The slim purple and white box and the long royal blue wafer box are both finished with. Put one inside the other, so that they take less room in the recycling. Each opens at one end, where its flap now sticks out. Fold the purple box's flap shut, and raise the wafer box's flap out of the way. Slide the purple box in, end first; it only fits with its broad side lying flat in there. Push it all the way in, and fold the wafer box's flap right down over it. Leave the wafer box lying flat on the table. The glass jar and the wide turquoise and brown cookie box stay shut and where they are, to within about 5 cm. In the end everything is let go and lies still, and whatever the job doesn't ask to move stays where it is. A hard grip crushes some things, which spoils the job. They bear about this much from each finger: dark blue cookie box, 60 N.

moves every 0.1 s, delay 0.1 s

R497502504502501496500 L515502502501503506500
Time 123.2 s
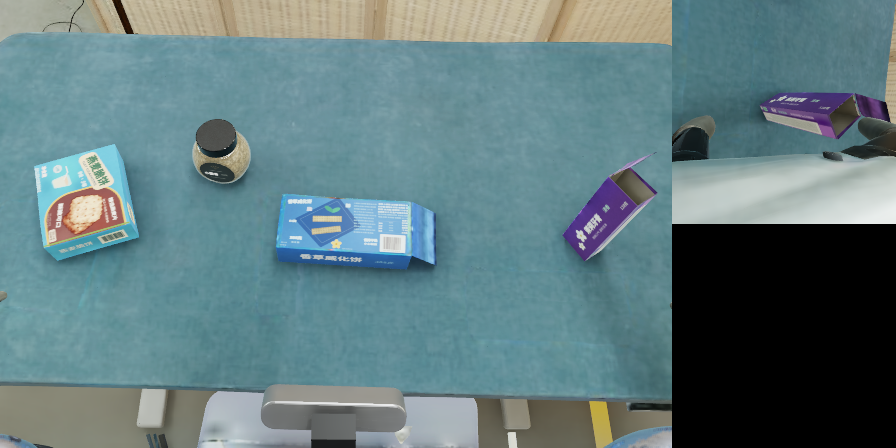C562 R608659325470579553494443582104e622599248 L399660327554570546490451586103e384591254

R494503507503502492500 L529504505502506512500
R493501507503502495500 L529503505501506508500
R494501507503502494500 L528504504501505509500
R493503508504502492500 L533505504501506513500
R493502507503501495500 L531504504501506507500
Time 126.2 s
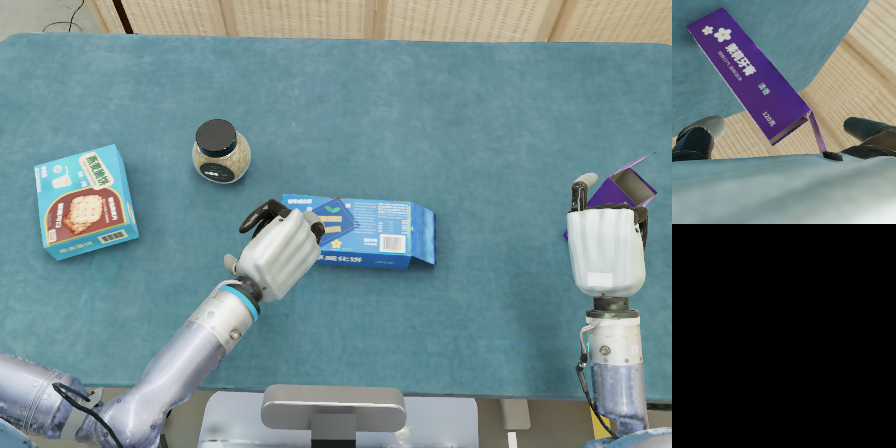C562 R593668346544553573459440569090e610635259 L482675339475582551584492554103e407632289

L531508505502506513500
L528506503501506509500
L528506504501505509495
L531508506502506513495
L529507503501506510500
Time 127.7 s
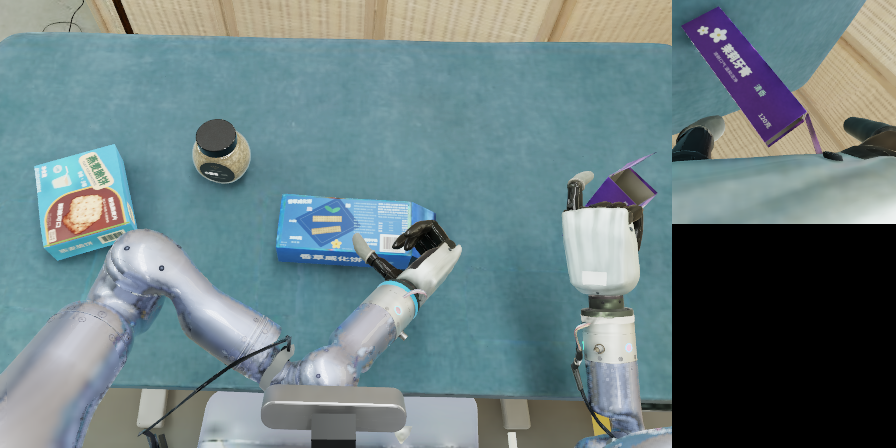C562 R593668346545552573458440568089e609636260 L526688346450552570585544528095e459630307

L528510504501505511500e540480500
L528508504502506510500
L516504501501503506500
L513504500500502505495
L514505501500503505495e522488496
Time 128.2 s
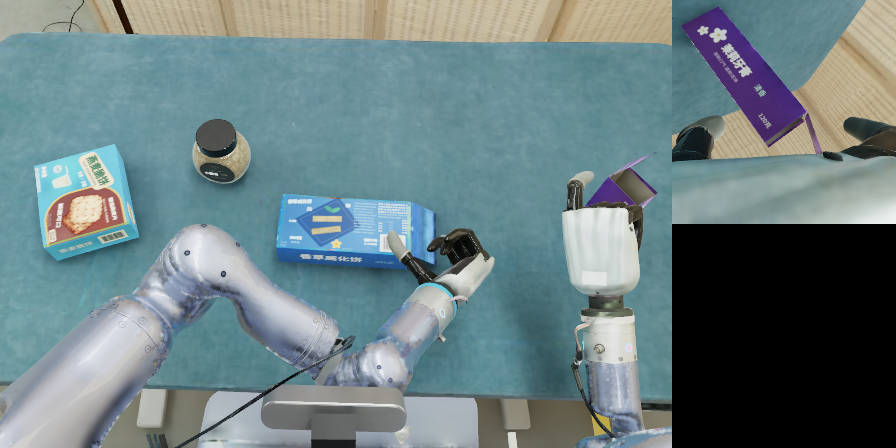C562 R593668346545552573458440568089e609636260 L536692347448542574579557524093e472624306

L514505501500503504500e522486496
L511502503502503505500
L508501503501502504500
L508503500500501503500
L508503500500501502500e514492495
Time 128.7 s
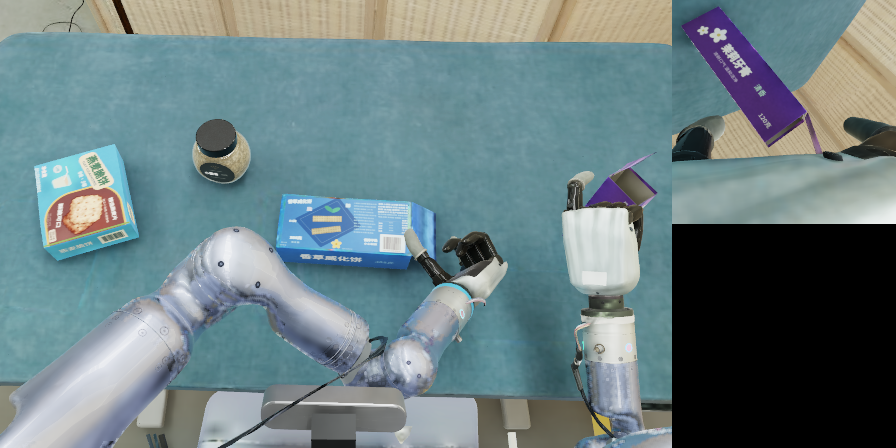C562 R593668346545552573458440568089e609636260 L541693348447538576576562521090e480620304

L508503499500502502500e515490495
L508501501501502503500
L504500503
L502501500
hold
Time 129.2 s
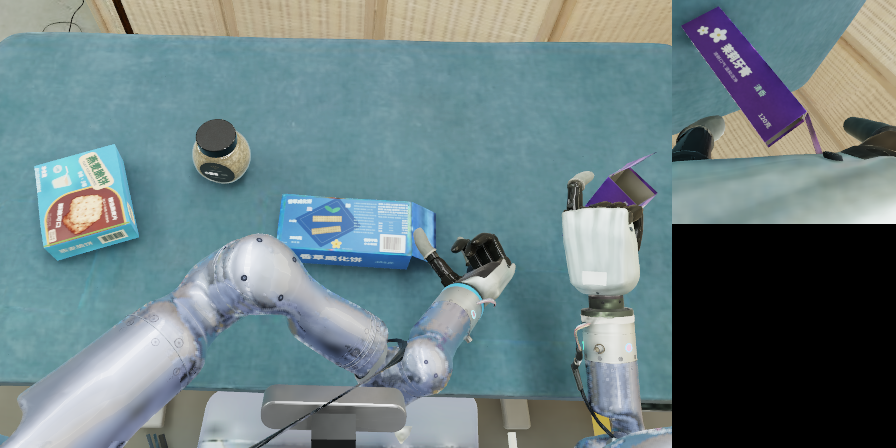C562 R593668346545552573458440568089e609635260 L544694349448536577574564521090e484619302

hold
hold
R511500507499499501500 L495510489
R522499514499498502500 L489520479500501501500
R520499511 L490518482
R518499511498499501505 L489515486
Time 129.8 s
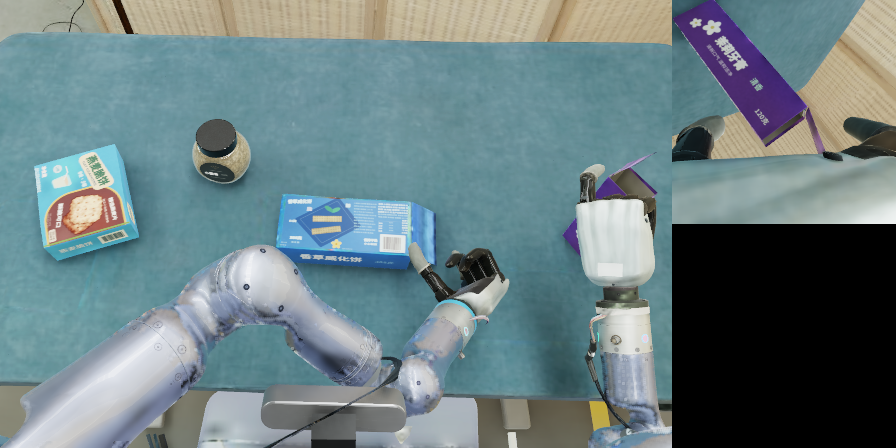C562 R598667350543552574458439568089e611633261 L541700342448536578574565519090e484622301

R522500515497498503505 L486517486e503504495
R527497514498499501491 L483518492e501500499
R521498511499499501491 L483510505
R513498505499499500468 L486503518
R506498501499500499473 L490501522
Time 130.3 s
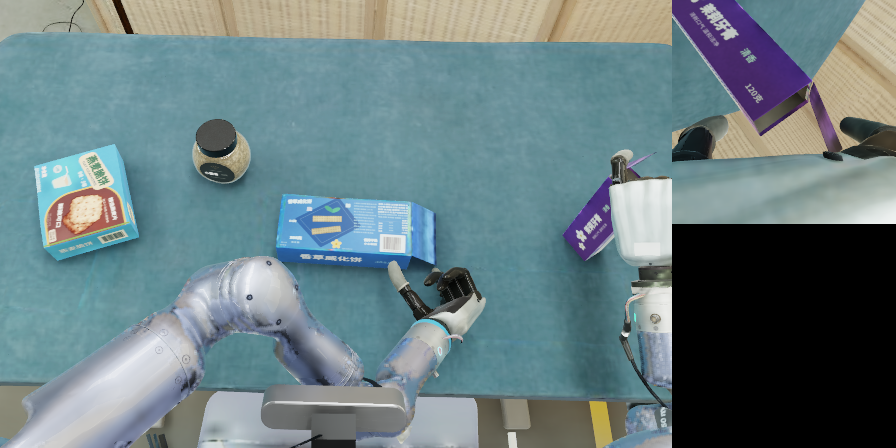C562 R607667355538556573459439568075e613629263 L535706341448536578574564519090e483623300

R503501498499500500480 L495495520
R500500500500500500489 L500500500
R500500500 L500500500500500500500
L503504493
hold
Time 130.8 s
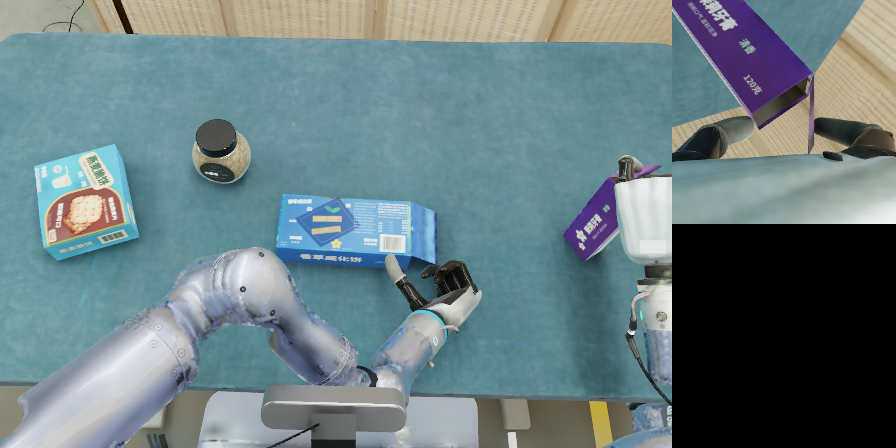C562 R608666355538556573458440568044e613628263 L534706343449536578574565518090e482623302

hold
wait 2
R502503498 L496497502
R504506496499500501500 L493495504501499500500
R504508496499500501491 L494495509
R503508497499500500491 L497497512
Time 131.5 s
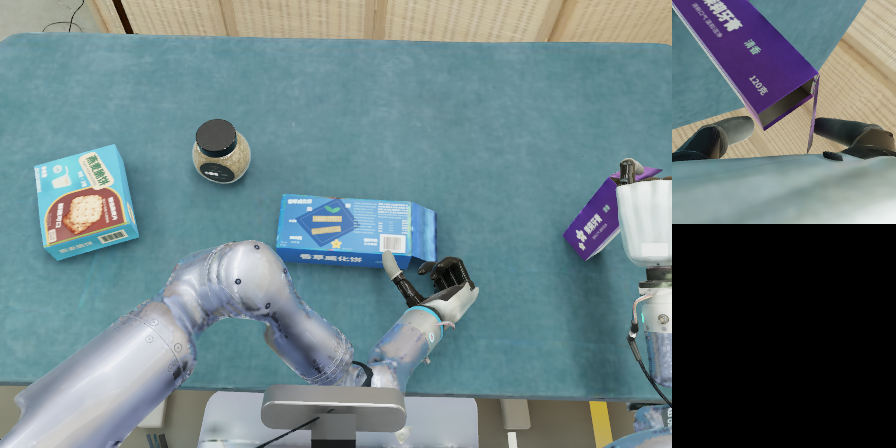C562 R609667355538556573459439568041e613629263 L533705345449536578574565519090e481621303

R502508497500500500493 L501493511
R501507498 L504488508e507486502
R501507498 L507481503e510480502
R501506499 L509477501
R495499496499500500520 L504475501
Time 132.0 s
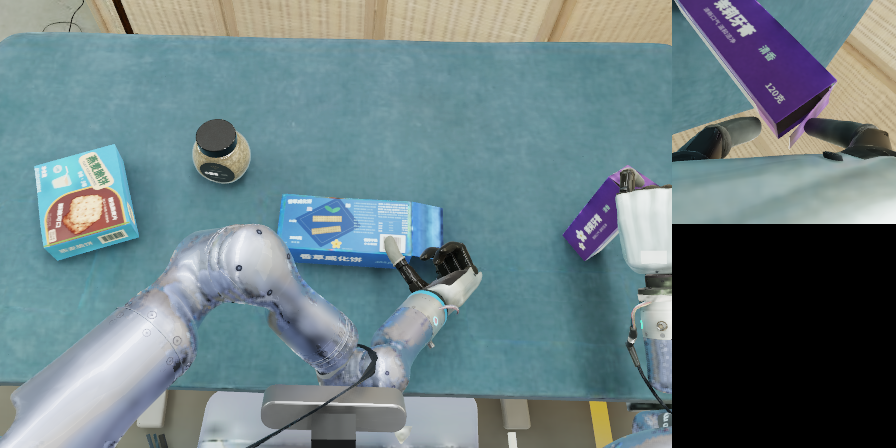C562 R610671354538556573459439568032e611632262 L534698348448536578574565519090e482615305

R489493492499500499520 L498474501
R486496493499501496527 L495480501
R486502494498502493522 L495485501
R483510497497502489522 L495490500
R482515499496503484515 L495492500
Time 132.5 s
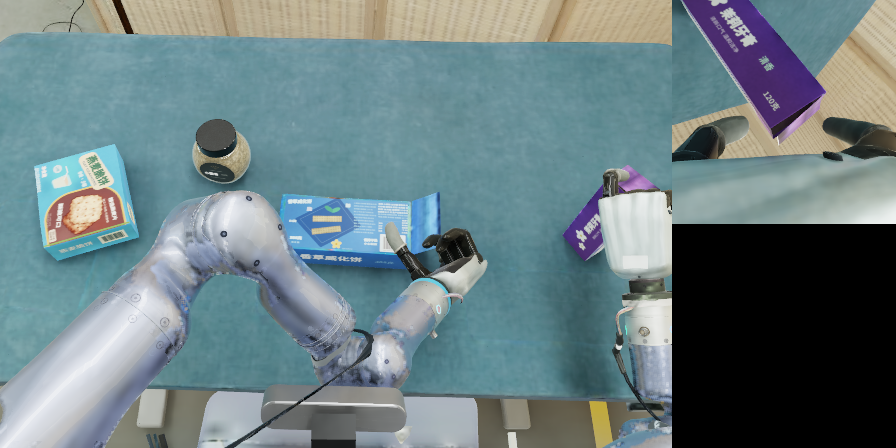C562 R604670351545554571455445570060e612631262 L533689348449536578574565519090e481607308

R482518501495504484516 L504485495
R484518501496504485512 L515476490e515479493
R491513500497502491508 L516481492e514483493
R494514500497502490508 L497481495
R496517501496504484507 L480477496
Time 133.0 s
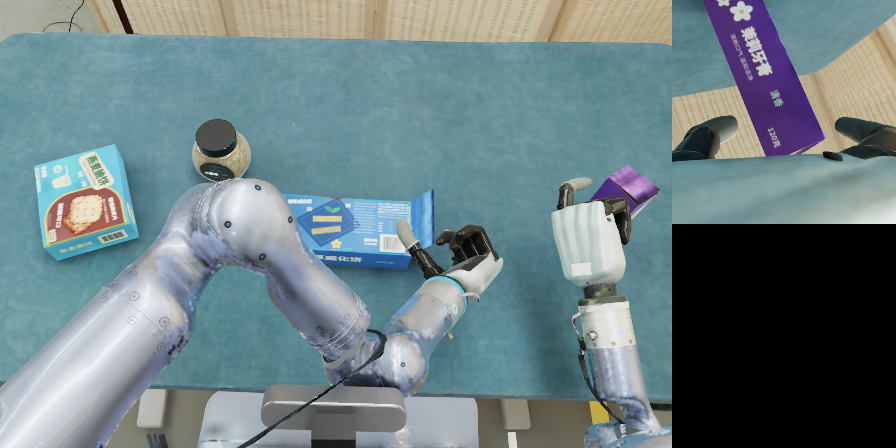C562 R598676351562543565447462576076e609635263 L535681346449536578574565519090e484601307

R495520501496504485506 L472477501501499499500
R500500500500500500500 L500500500500500500500
R500500500500500500500 L500500500500500500500
R502500500500501495500 L511504488498503500500
R498505500 L508501494
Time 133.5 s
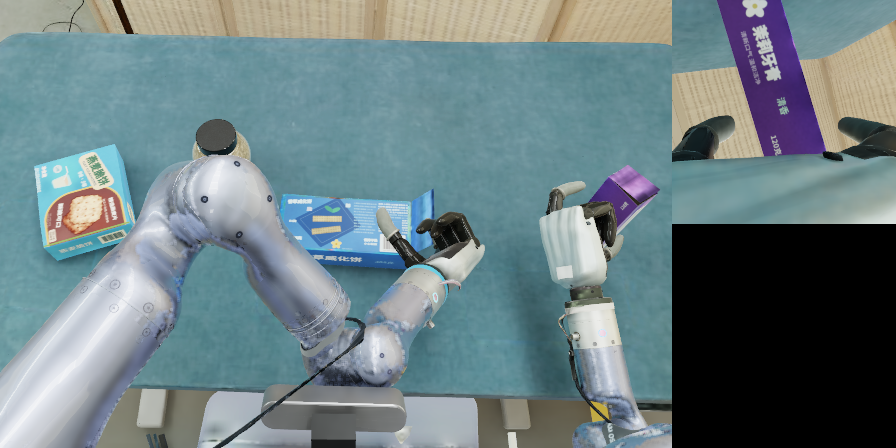C562 R597680352570535562445471579080e607638264 L530678348447535577573564521090e480597309

L503501499
hold
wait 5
R502508501499502494500 L499499512
R503516502497503487500 L497497524
R502520502496504485500 L490495531
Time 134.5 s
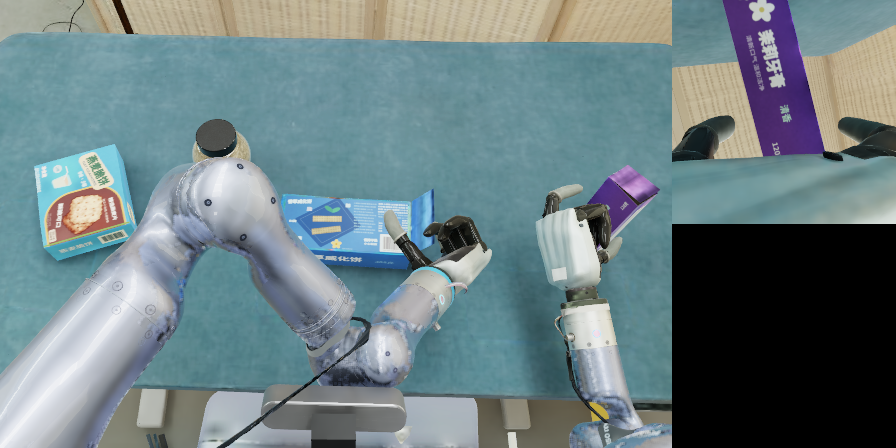C562 R598682352574530560445477580080e605639264 L531679349448536577574565520090e480597310

R503520502497504485500 L487496529
R504518503497503487500 L481497524
R505516504497503489500 L477497521
R509512506498502491500 L470498514
R511509508498502493500 L466499510
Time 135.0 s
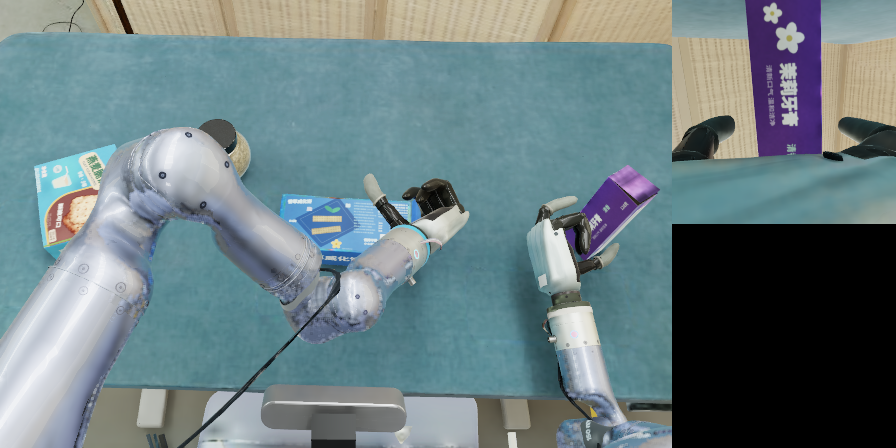C562 R600691353583514554446496584080e599644266 L524677361448536577574564520090e471594314

R514504510499501496496 L462499507
R514503510 L461499506
R511500507 L472499504
R503500503500501499460 L472499503
R500500501500501500460 L466499503
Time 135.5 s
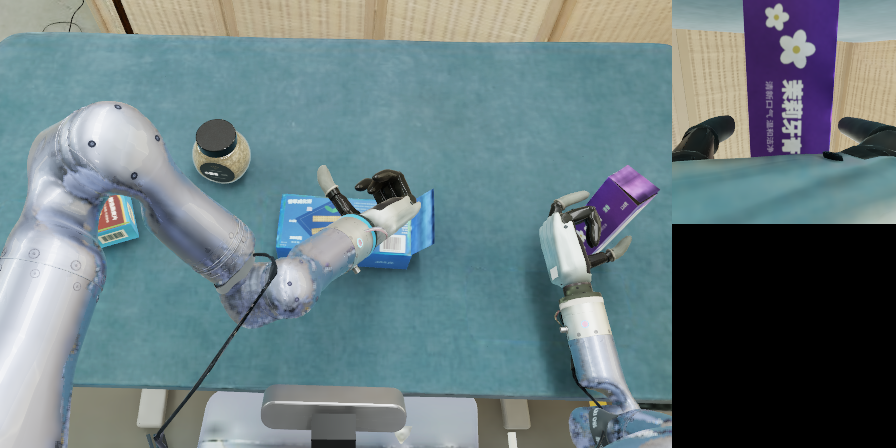C562 R607693357584510553447500585068e597646268 L508676363448536577574564520090e457592317

R500501500500500501476 L470500503
R500501499500500501481 L471499503e480493500
R499501499500500500481 L467499502e475492499
R499501499500500500481 L470499503
L472500502
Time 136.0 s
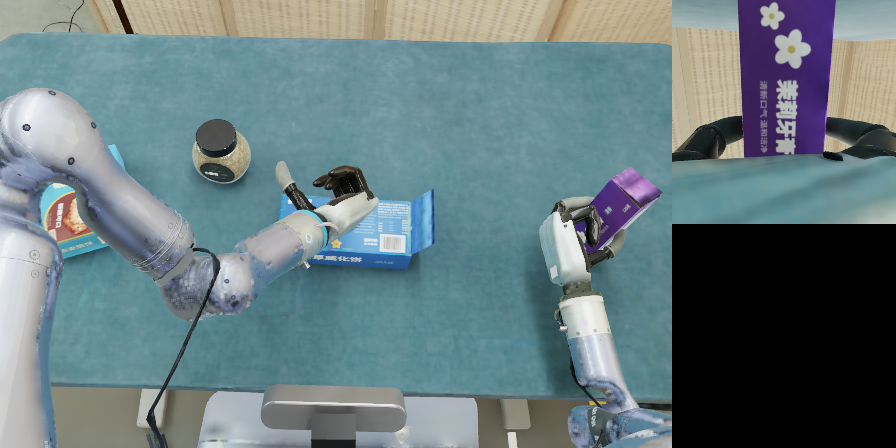C562 R607693358585510552447500585053e597645268 L492676365447535577573565521090e444590318

L467499502
L470500503
R496491500499501505490 L471500502
R492482500497503509490 L467500501
R497482501498503507490 L469501502
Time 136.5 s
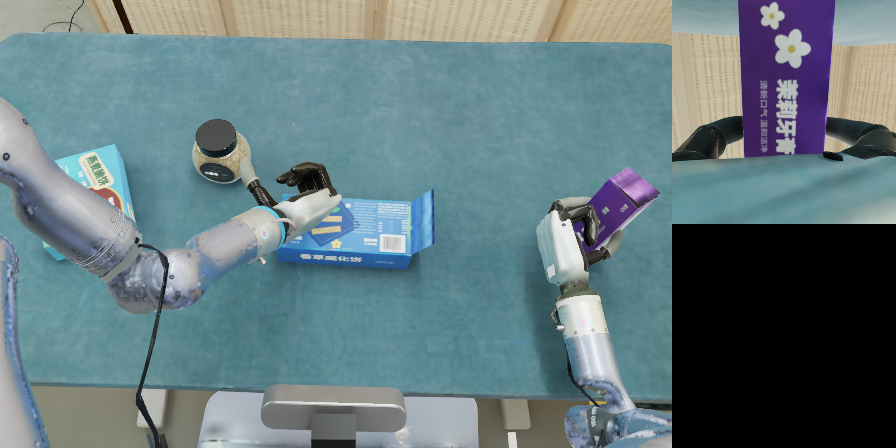C562 R604691357584515552448499585053e599644268 L480675366448536578574564520090e433588316

R498489501498504509490 L471500502
R493494500497505513490 L467499501
R493495501499504510490 L470500502
R495497501498505511490 L486501500
R491499500496506515490 L497500500
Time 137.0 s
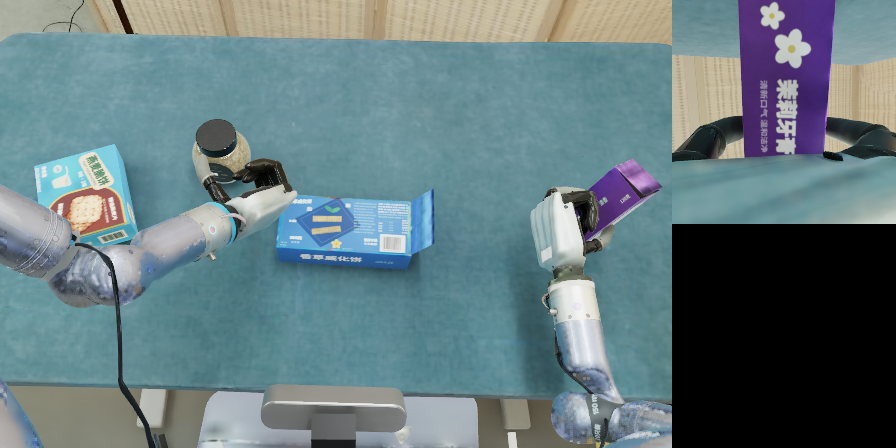C562 R600688357583533545454494589053e605638267 L467675367447536577574565520090e421586311

R487499501496506517490 L497500500
R489500501496506518490 L497500500
R488500501496506518490 L497500500e503497501
R488500501496506517490 L498500501e503497501
R488502501495506518490
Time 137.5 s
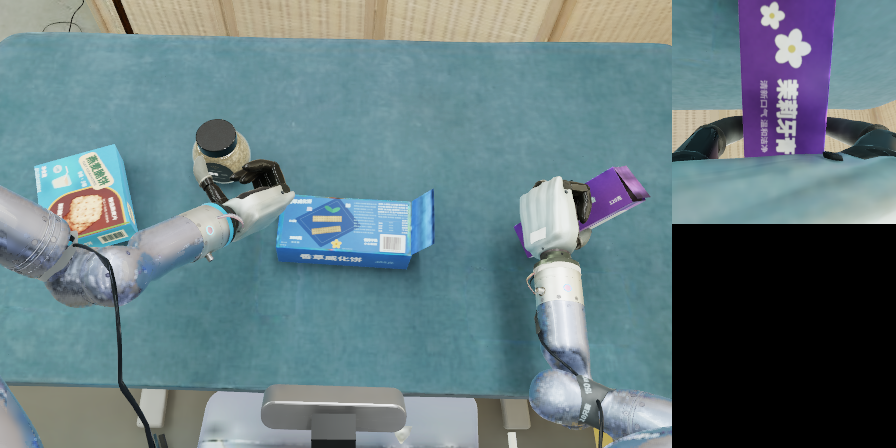C562 R592689357570564532468488594053e606637267 L466676367447536577574565520090e421586311

R487504501495506518490
R487505502496507517490
R486507501496507518490
R485508501496506518490
R486509501496506517490e498500506
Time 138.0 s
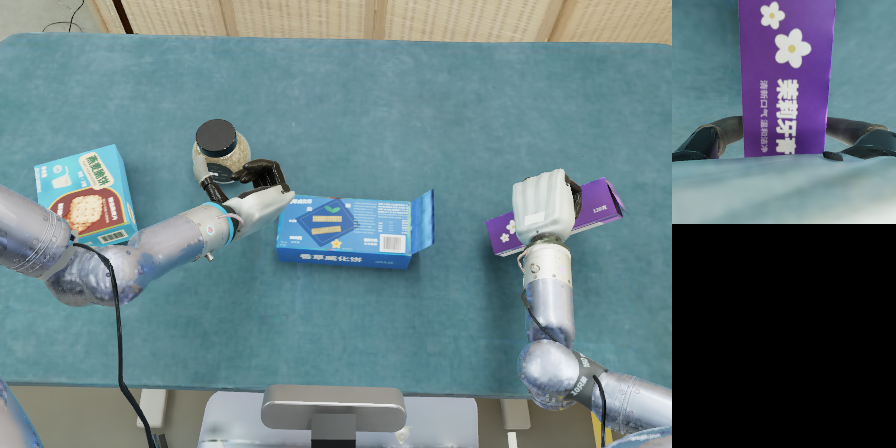C562 R585693357548586519483488598053e605638268 L466676367447536577574565521090e421586312

R485511502496505518490
R486512502495505518490
R487513501495506517490
R485513501496506518490
R486512502496505516490
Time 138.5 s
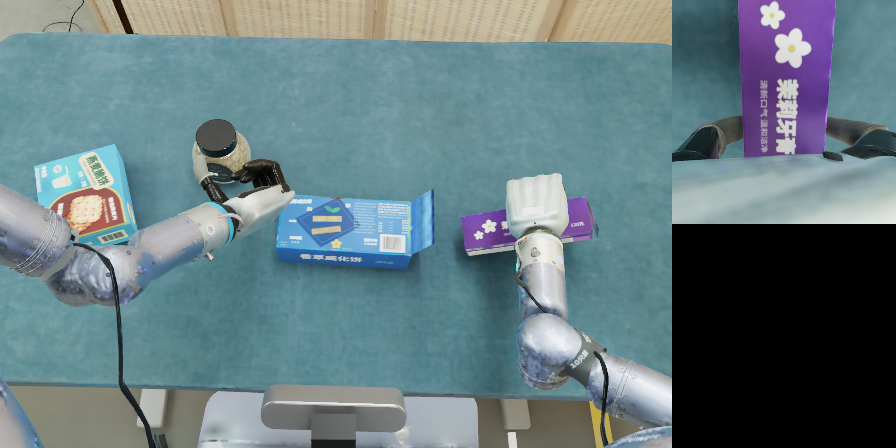C562 R578700357521597509496492600053e603639269 L466676367447536577574565521090e421586312

R491510502496505513490
R492507501497504510490
R495504501499502506490
R496503502499501505490
R497503501499502505490
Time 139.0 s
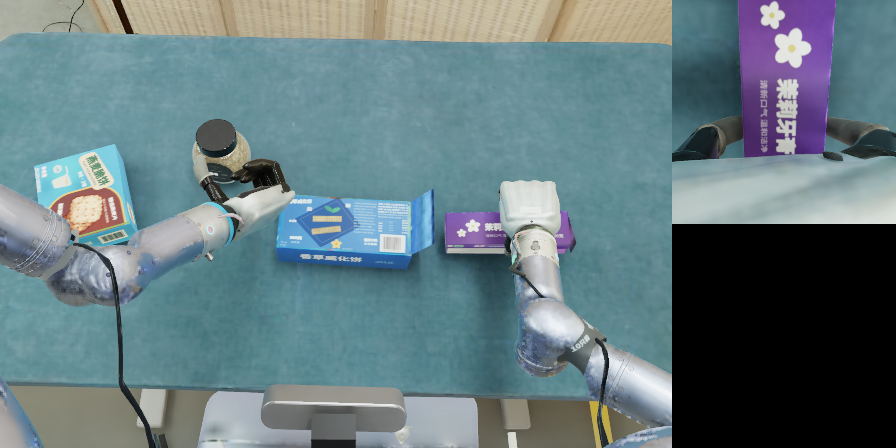C562 R573704357501600503503497600053e602640269 L466676367447536577574565521090e421586312

R497503501499502505490
R497504501499502506490
R497504501498502506490
R498504501498502505490
R499501502
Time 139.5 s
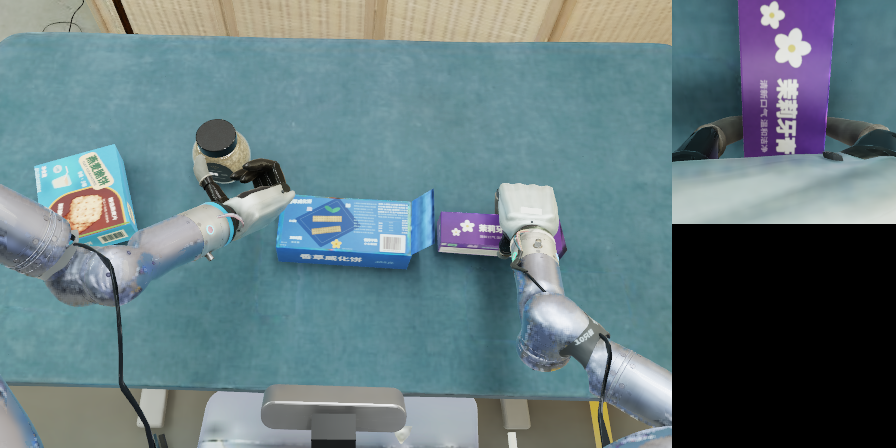C562 R571707357491600500507500600053e602641269 L466676367447536577574565521090e421586312

hold
hold
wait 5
R494503499
R487506498500499501490
R481507497500498502490
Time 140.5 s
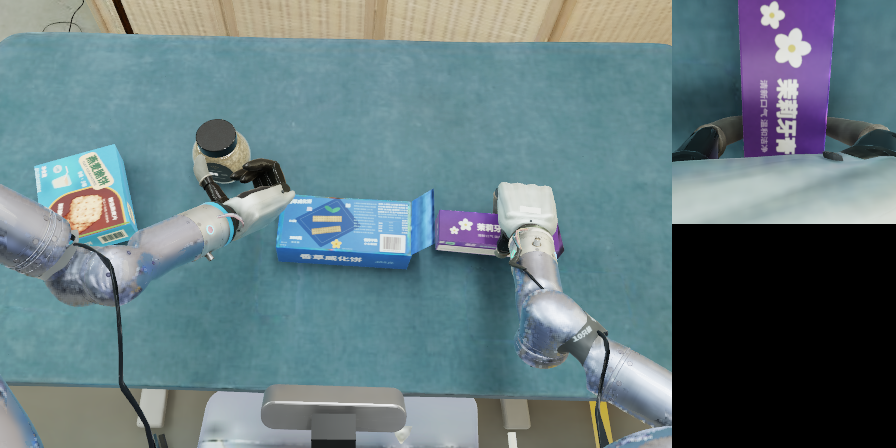C562 R569708358489599500507500600053e601642270 L466676367447536577574565521090e421586312

R482507497500498502490
R484504499
R486502500
R487500500
R488500500e495499511
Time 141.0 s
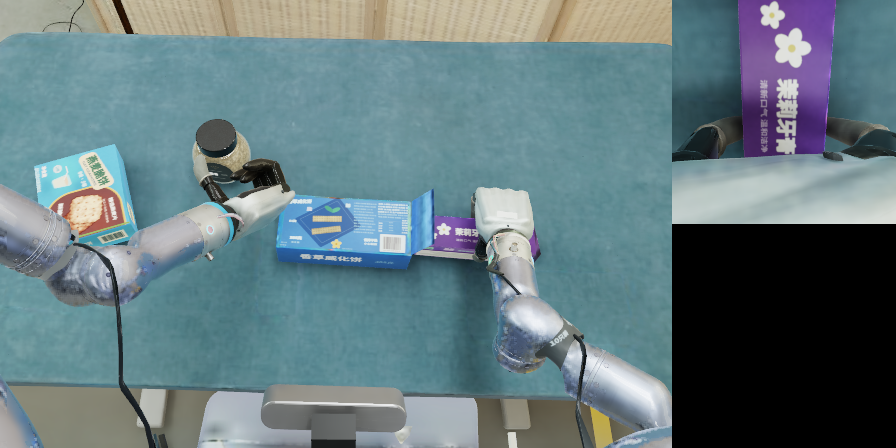C562 R561710357487599500505501600053e597644271 L466676367447536577574565521090e421586312

R488500501e495498513
R489501501
R490502500
R493501499
R495500499
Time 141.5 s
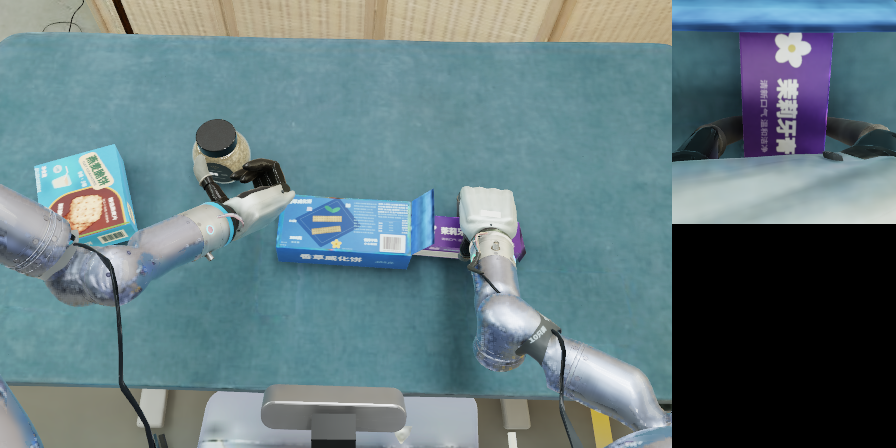C562 R556710358487599500505501600053e594645275 L466676367447536577574565521090e421586312

R494501500e498496510
R491501500e497495513
R493501500
R495501500
R497501499
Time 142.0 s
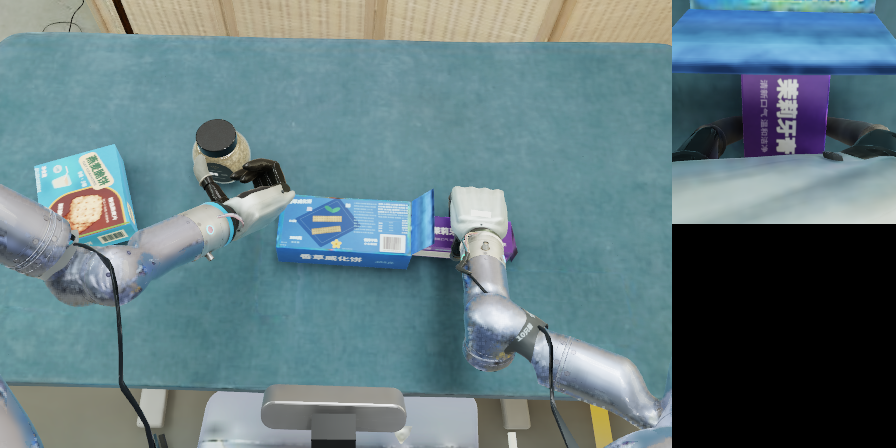C562 R552710358487599500505501600053e592644278 L466676367447536577574565521090e421586312

hold
hold
hold
R500500500500500500524
R500500500500500500524
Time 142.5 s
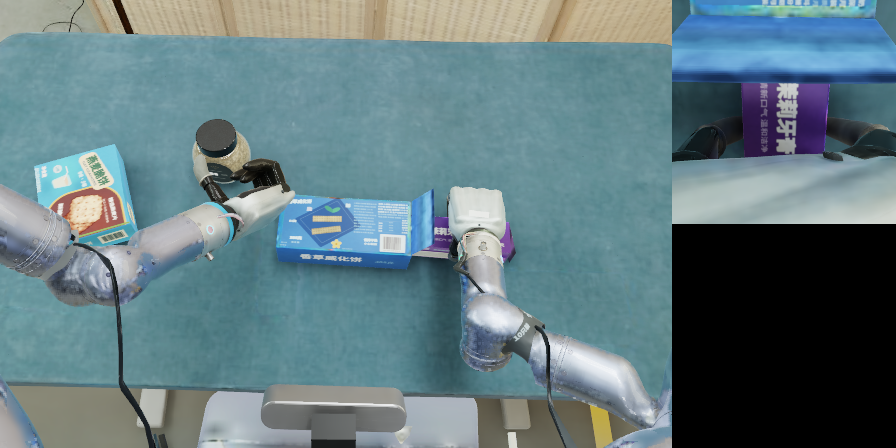C562 R552710358487599500505501600053e592644279 L466676367447536577574565521090e421586312

R500500500500500500514
R500500500500500500505
hold
hold
hold
R504493498499500503524
